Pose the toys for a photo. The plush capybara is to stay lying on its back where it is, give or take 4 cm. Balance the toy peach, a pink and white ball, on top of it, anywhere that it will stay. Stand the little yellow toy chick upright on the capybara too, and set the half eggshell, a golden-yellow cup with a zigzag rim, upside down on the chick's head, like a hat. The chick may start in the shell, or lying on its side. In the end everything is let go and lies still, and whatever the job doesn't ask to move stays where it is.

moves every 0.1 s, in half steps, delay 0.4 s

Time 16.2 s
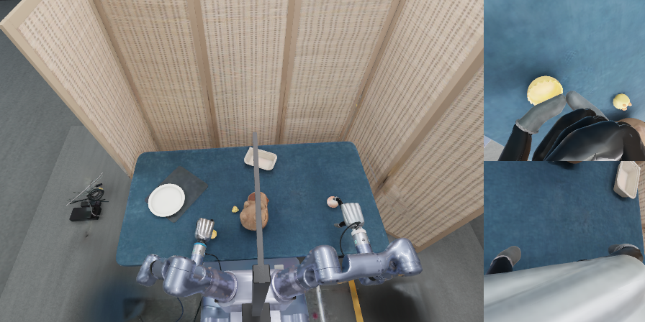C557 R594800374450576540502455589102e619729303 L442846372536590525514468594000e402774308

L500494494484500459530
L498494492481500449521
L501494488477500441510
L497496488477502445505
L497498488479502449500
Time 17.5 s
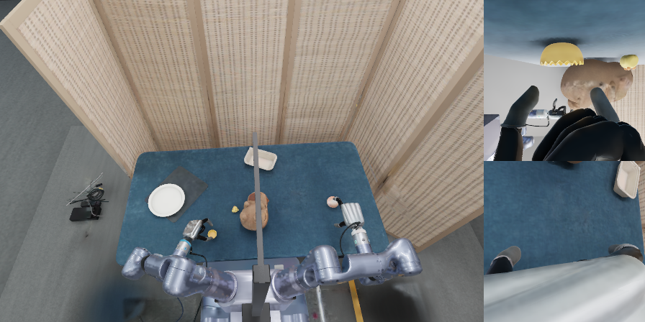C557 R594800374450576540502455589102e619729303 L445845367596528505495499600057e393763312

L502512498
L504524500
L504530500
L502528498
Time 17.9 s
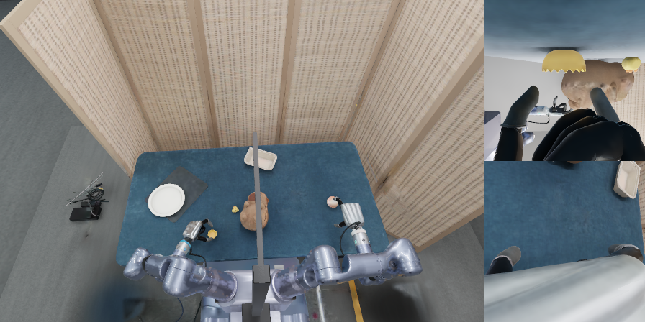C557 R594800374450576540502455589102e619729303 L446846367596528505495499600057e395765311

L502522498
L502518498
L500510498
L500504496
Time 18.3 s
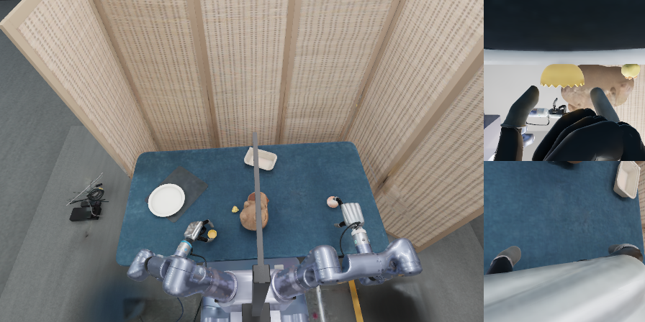C557 R594800374450576540502455589102e619729303 L446851367596528505495499600057e397768311

L500502498
hold
L500502498500500500460
L500500498500500500460
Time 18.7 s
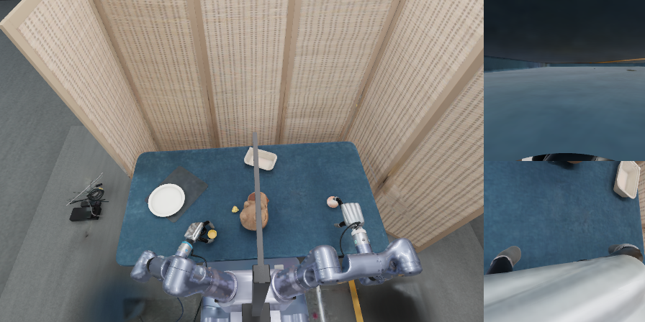C557 R594800374450576540502455589102e619729303 L446853367596528504496499600057e399770310

L500500498500500500461
L500500500500500500462
L498500500500500500462
hold
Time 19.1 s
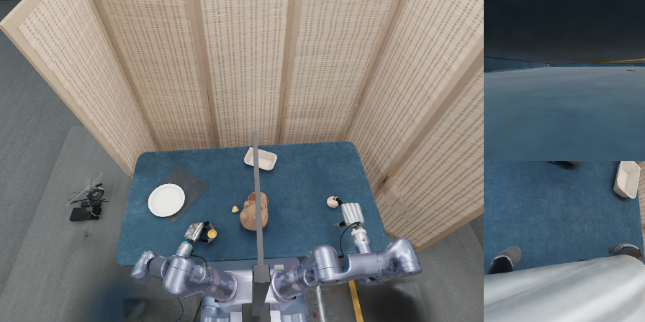C557 R594800374450576540502455589102e619729303 L446853367596528504496500600044e399770310

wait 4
L500486500504502506490
L500472500507504512490
L498468504515508527490
L498474506520512539490
L502476506525516549490
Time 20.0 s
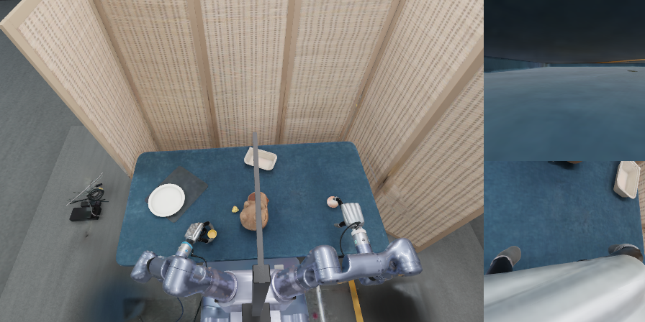C557 R594800374450576540502455589102e619729303 L446853367595530503497499600044e398769311

L500480506529518558490
L502482504531518558490
L502486504531518558490
L506492500529520560490
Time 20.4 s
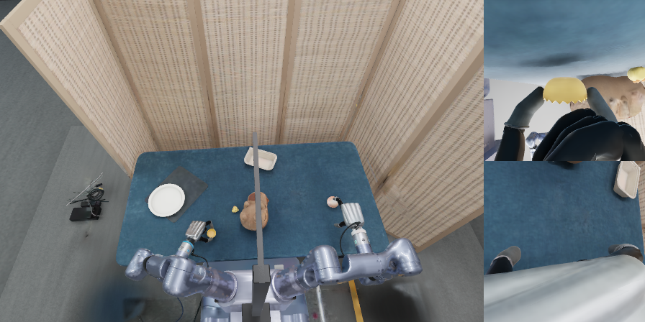C557 R594800374450576540502455589102e619729303 L446848367583556501509485599044e395765312

L510494501529522560490
L510496501529522560490
L508498500531520560490
L510502499531520560490
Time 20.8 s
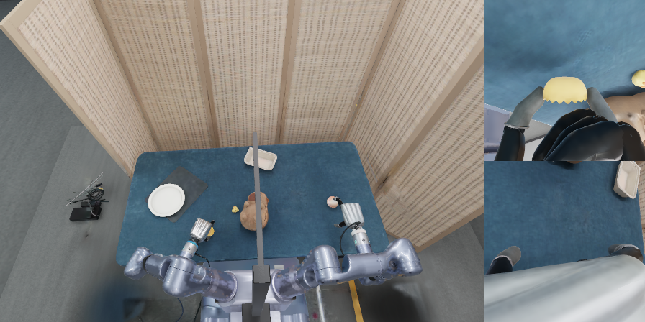C557 R594800374450576540502455589102e619729303 L444846368549587508533473591044e395765312

L508504498531520560490
L506504498529522560490
L504506500529522562490
L504508500529520558490
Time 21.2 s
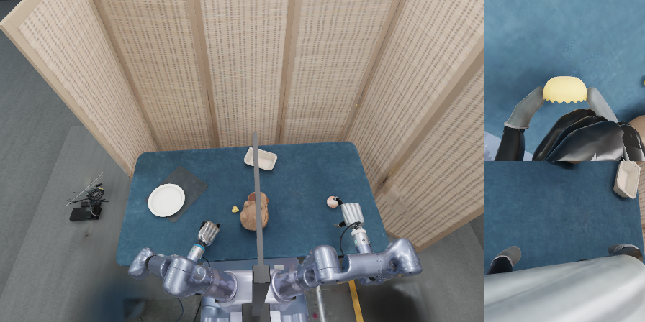C557 R594800374450576540502455589102e619729303 L445845368507596526559475577044e399769312

L506510498527518554490
L506510498524516547490
L504512498518514541490
L504516498513510529490
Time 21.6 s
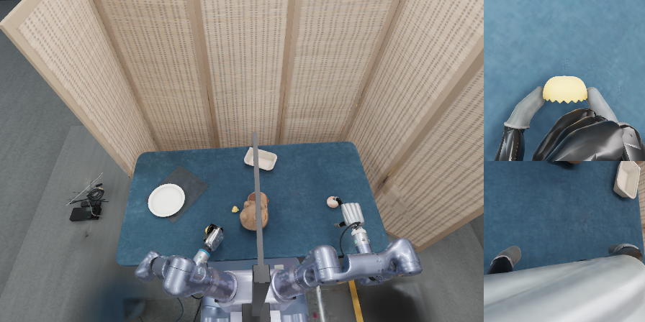C557 R594800374450576540502455589102e619729303 L445846369472583548577491563044e404774311

L504520500509506519490e519518477
L504512500505504510490e511512483
L500506500
hold
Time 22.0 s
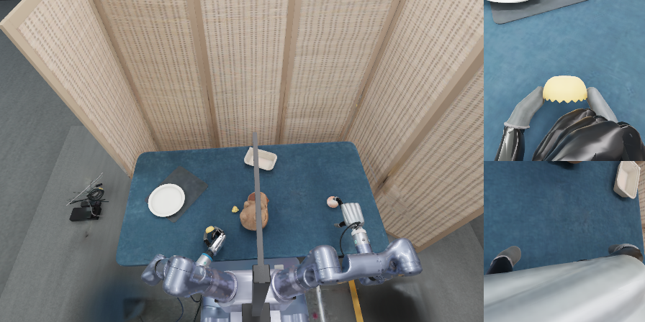C557 R594800374450576540502455589102e619729303 L445848369455564562584506555043e408779308

hold
hold
hold
L502504500
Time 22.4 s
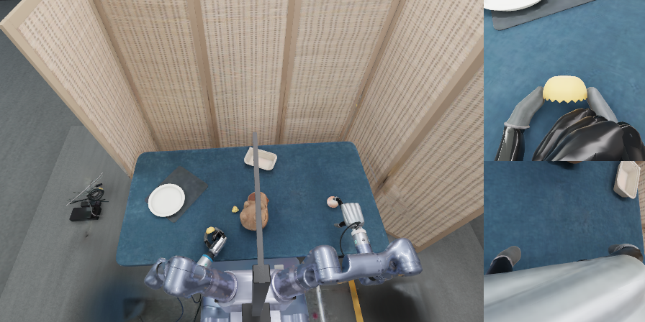C557 R594800374450576540502455589102e619729303 L445850369453561564584509553043e410780306

L502510502
L502512502
L502512502
L500510500
L500506498
hold
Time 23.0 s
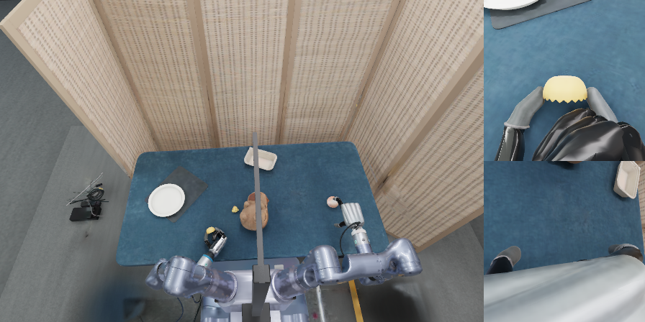C557 R594800374450576540502455589102e619729303 L445851369453561564584509553043e411781306

hold
hold
hold
L500502500500500500521
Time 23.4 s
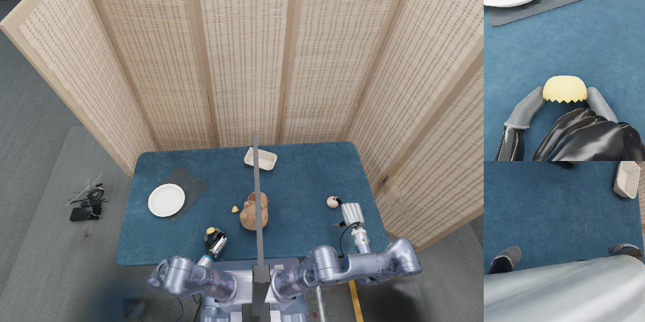C557 R594800374450576540502455589102e619729303 L445852369453561564584509553043e413782305

L500500500500500500521
L500500500500500500517
L500500500500500500506
hold
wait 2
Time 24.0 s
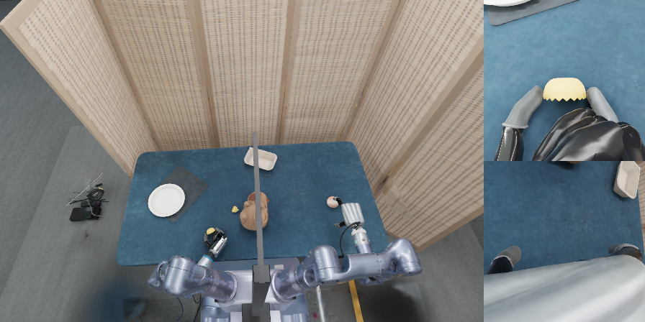C557 R594800374450576540502455589102e619729303 L446852369453561564584509553051e413782305

hold
hold
hold
hold
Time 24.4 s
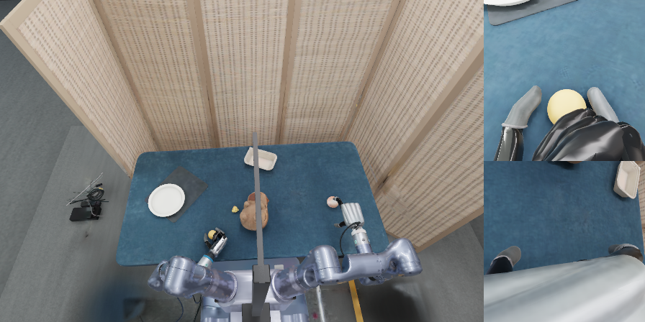C557 R594800374450576540502455589102e619729303 L446852369453561564584509553051e412782305

L502486504496496494500
L504474506493492488500
L507470512483484473500
L509474517478478463500
L515476523473470450500
L519480527467466444500
L524482529465466442500
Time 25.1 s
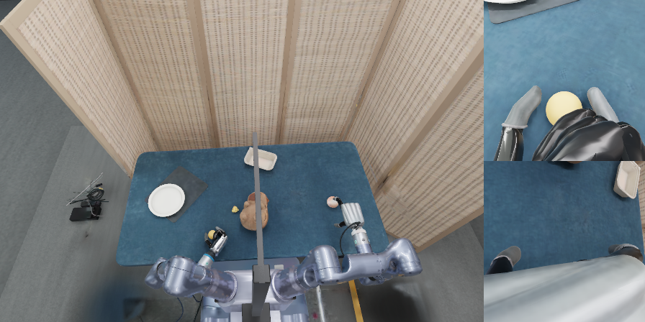C557 R594800374450576540502455589102e619729303 L447849370456569557581504558051e409779308

L524484531467466442500
L526488533467466442500
L526490535467466442500
L530490540467468442500
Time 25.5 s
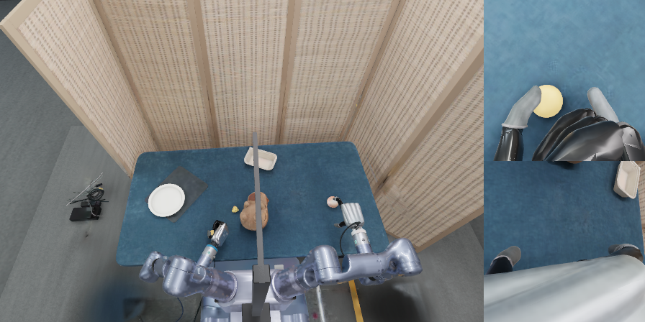C557 R594800374450576540502455589102e619729303 L450845374477592531565491576051e404774312

L532492542467468442500
L536494544469468444500
L538496546469470448500
L547500555480482467500
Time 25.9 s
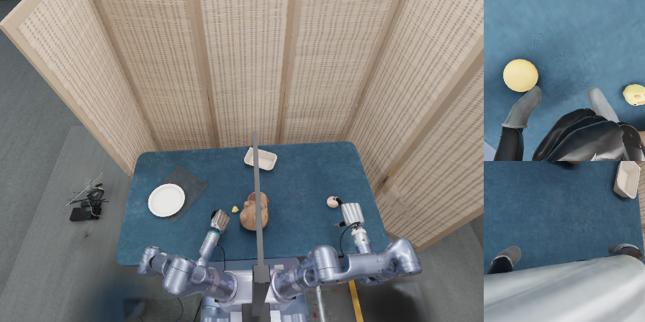C557 R594800374450576540502455589102e619729303 L456844381514599506539489591051e401770316

L551502563491492483500
L550512549496498492500
L538518536
L521514517
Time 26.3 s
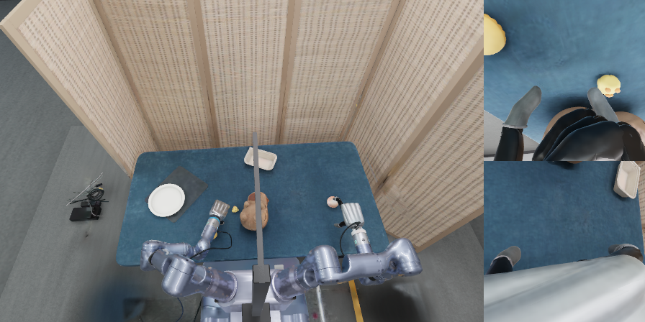C557 R594800374450576540502455589102e619729303 L462843391546589493517499598051e403768322

L512504507
L504500500
hold
hold
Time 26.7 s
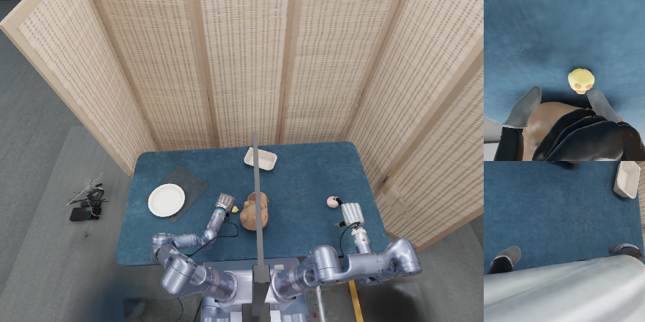C557 R594800374450576540502455589102e619729303 L470846398549587492516500599051e409769327

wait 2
L512490507
L519480511
L523494517
L523516519
L515528513
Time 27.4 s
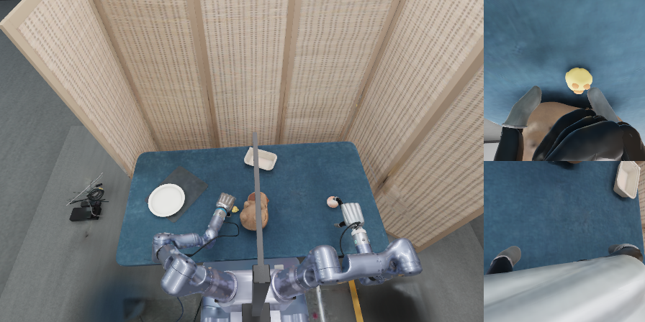C557 R594800374450576540502455589102e619729303 L470846399549587492516500599051e411769328

L514526507
L504524502
L502520500
L502512500500500500496
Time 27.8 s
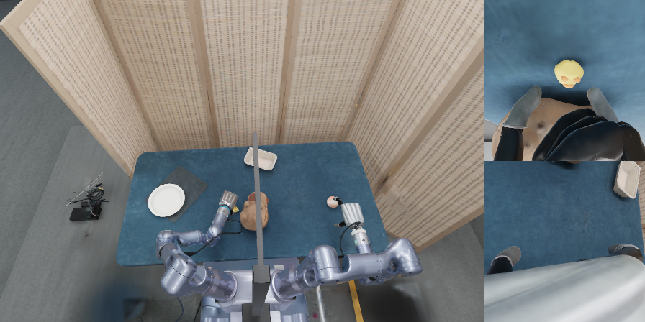C557 R594800374450576540502455589102e619729303 L475847402549587492516500599051e414770330

L500504500e504496508
Le502494508
L496500502
L496500502
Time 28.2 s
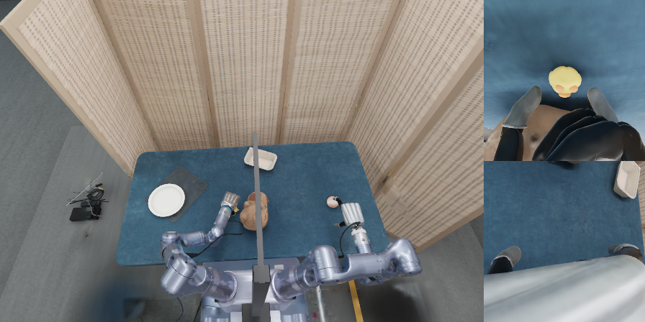C557 R594800374450576540502455589102e619729303 L475851402549587492516500599051e417772330

L496500502
hold
hold
hold
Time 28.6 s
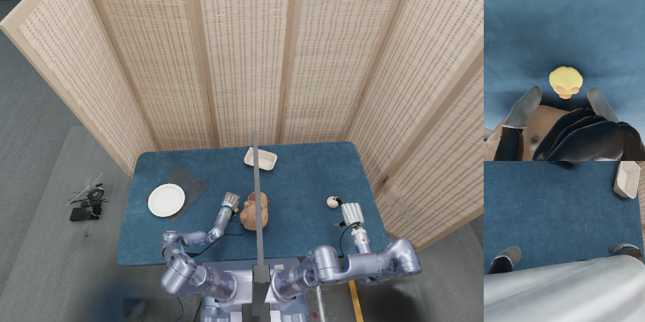C557 R594800374450576540502455589102e619729303 L476851402550587492516500599051e417772330

hold
L498506500
L500512500
L502512498
L506512496
L504510496
L504508496
L506504496e504496508
L504502496e504496508
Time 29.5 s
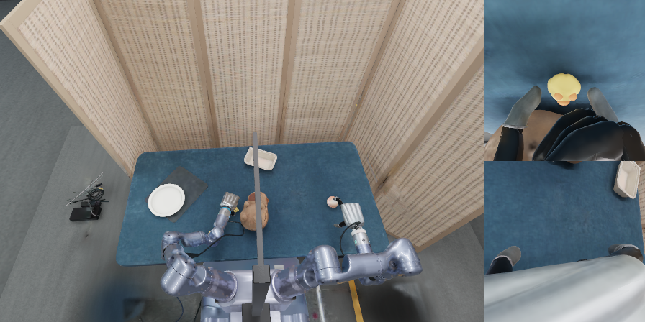C557 R594800374450576540502455589102e619729303 L475853403549587493516499599051e418772330

hold
hold
hold
hold
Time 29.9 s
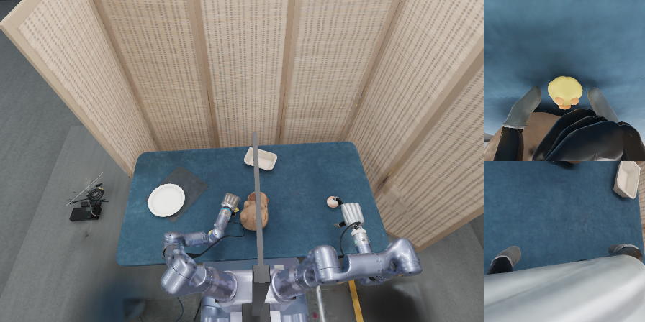C557 R594800374450576540502455589102e619729303 L475854402549587492516500599051e418772331

L502500500500500500460
L502500500500500500460
L500500500500500500474
L500502500500500500480
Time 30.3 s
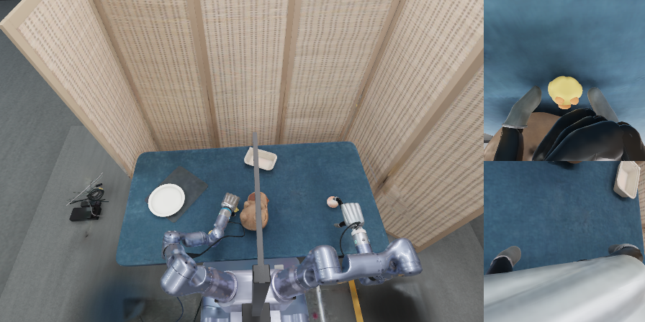C557 R594800374450576540502455589102e619729303 L475854402549587492516500599051e418772331

L500500500500500500480
L500500500500500500480
hold
hold
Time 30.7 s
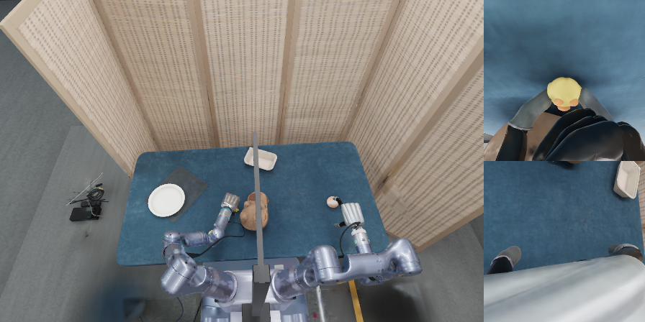C557 R594800374450576540502455589102e619729303 L475854402549587492516500599026e418772331

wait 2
L492480500
L482460501
L439460509
L405470513
L389492514
L399508511
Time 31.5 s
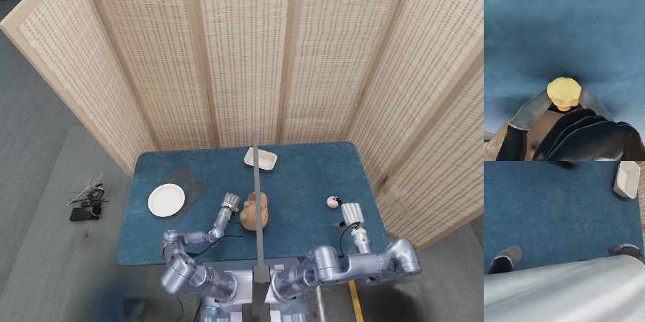C557 R594800374450576540502455589102e619729303 L475850402549587492517500599026e415770331

L424524506
L442528505
L476520501e498502496
L494508498e502498504
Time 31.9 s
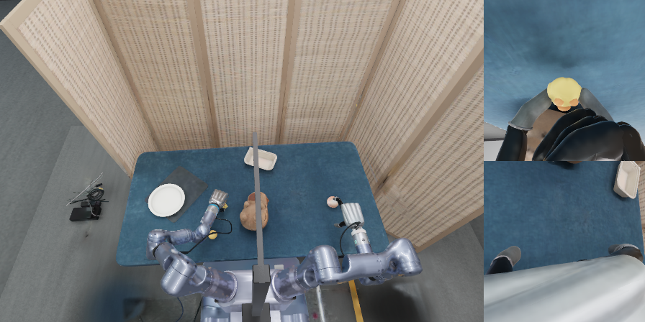C557 R594800374450576540502455589102e619729303 L457847404550586492516500599026e405765328

hold
hold
hold
hold
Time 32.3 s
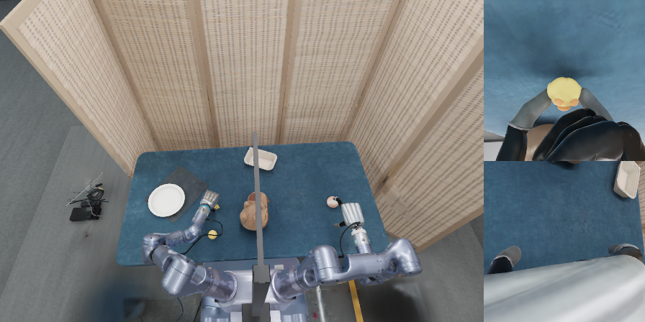C557 R594800374450576540502455589102e619729303 L450851405550586492516500599026e402764325

L498504500
L500510498
L500514496
L502514496
L500510496
L500508498
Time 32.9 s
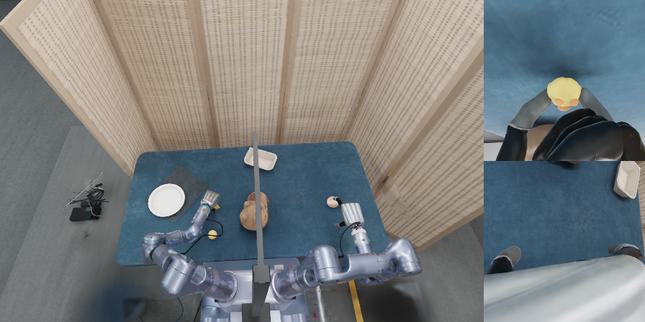C557 R594800374450576540502455589102e619729303 L449851405549587493516499599026e402764326

L502506498
L502504498
hold
hold
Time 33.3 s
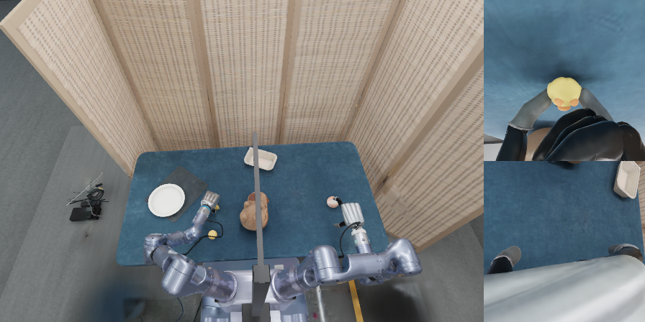C557 R594800374450576540502455589102e619729303 L449853405549587493516499599026e403766325

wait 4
L500500500500500500534
L500500500500500500534
L500500500500500500523
L500500500500500500506
hold
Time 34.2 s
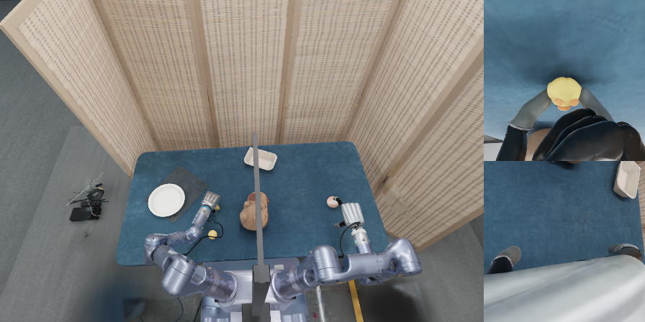C557 R594800374450576540502455589102e619729303 L449854405549587492516500599035e403766325

hold
hold
hold
hold
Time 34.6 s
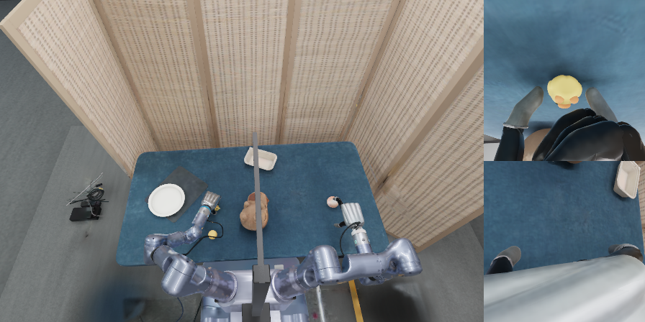C557 R594800374450576540502455589102e619729303 L450854405549587492516500599047e403765326

L502482500502502504500
L504464502502502508500
L510454507507504522500
L515456511510506535500
L529468512512508545500
L533478514513510553500
L540492510513512551500
L538500510513510549500
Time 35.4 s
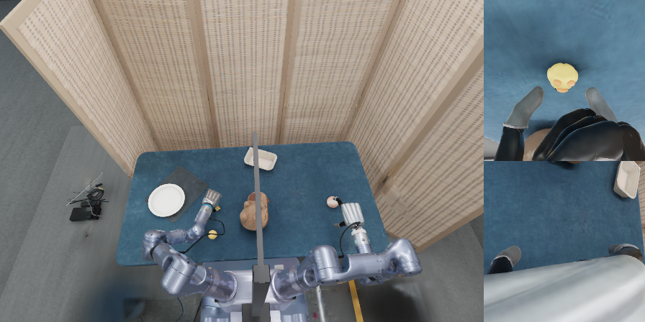C557 R594800374450576540502455589102e619729303 L451846405534594494520499598047e406763330

L528504509512508543500
L530508508508508536500
L518514507507504526500
L516520503505502516500
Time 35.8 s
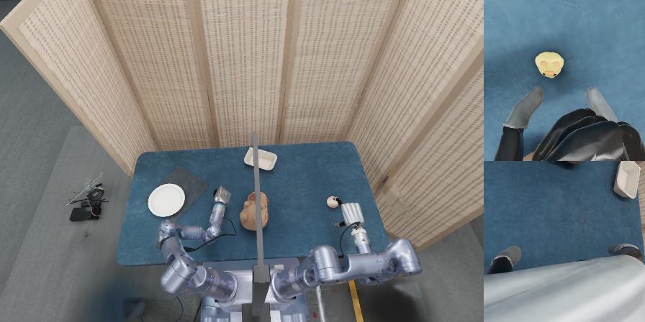C557 R594800374450576540502455589102e619729303 L456844409496600503528498596047e419764338

L508512500501502510500e530504504
L504504500e514496507
hold
L494496504
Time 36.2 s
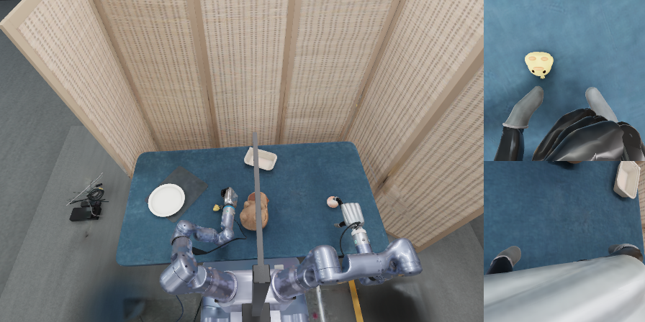C557 R594800374450576540502455589102e619729303 L460846410477597508532499595047e431768340

L496496502
L498498502
hold
hold
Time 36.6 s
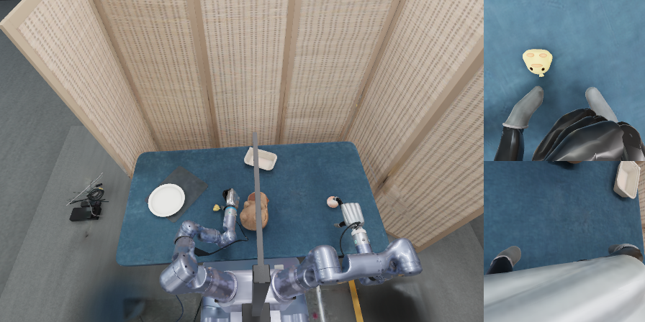C557 R594800374450576540502455589102e619729303 L461847410475597508533500594047e434769340

hold
hold
hold
hold
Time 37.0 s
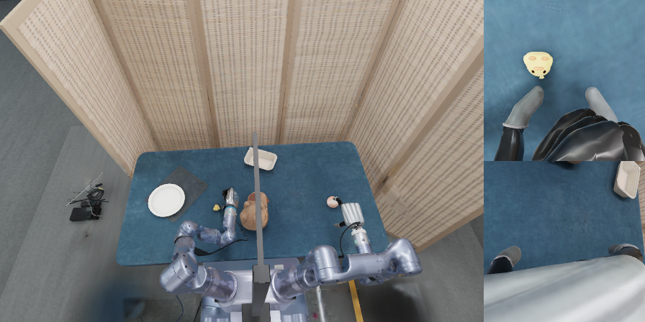C557 R594800374450576540502455589102e619729303 L461847410475596509533500595047e433768341

L490490495
L479482489
L461488486
L453498481
L459512482
L467520486
L476524491
L484524493
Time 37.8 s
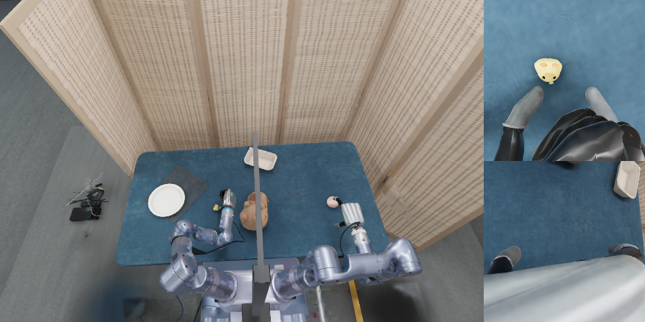C557 R594800374450576540502455589102e619729303 L455845407475597508533500594047e428767340

L494522496
L498520498
L500512498
L502504498
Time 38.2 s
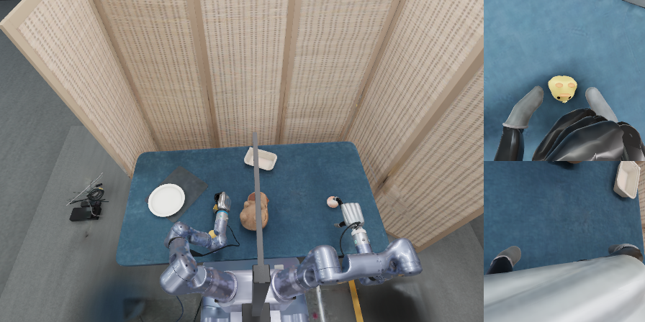C557 R594800374450576540502455589102e619729303 L450849405475596509532500595047e425769338

hold
hold
L500506500
L500512500
